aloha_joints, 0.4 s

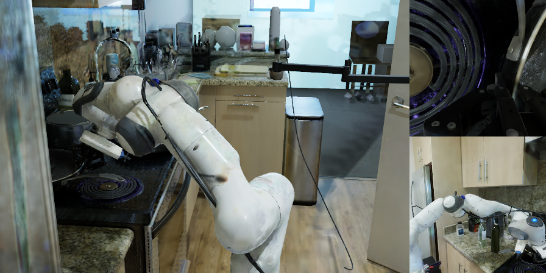R joints -19 50 -38 -76 67 121 -4, 505 632 108, -13 51 -85, -23 82 53, 9. Camera -982 -54 813, 93 16 -34, 17 -99 0
[-0.340, 0.880, -0.656, -1.320, 1.163, 2.120, -0.074, 0.10]

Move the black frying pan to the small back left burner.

[-0.369, 0.946, -0.635, -1.256, 1.190, 2.125, -0.044, 0.00]
